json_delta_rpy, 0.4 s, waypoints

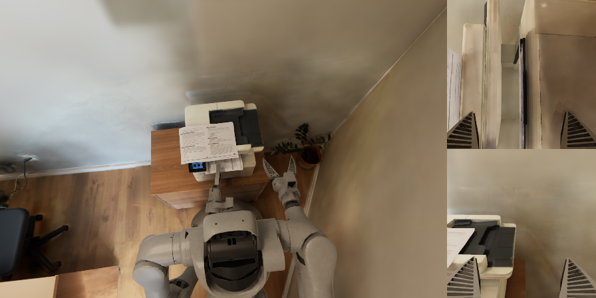R 339 -259 423, 93 0 -37, 0 -100 1, 119. L 372 19 218, 97 -19 -13, -13 0 -99, 120. Camera -5 8 1465, 38 -2 -93, -10 -100 -2

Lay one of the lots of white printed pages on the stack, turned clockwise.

{"left": {"position": {"x": 0.0, "y": 0.1, "z": -0.1}, "rotation": {"roll": 0.1, "pitch": -0.1, "yaw": -0.1}, "grip": 0.62}}
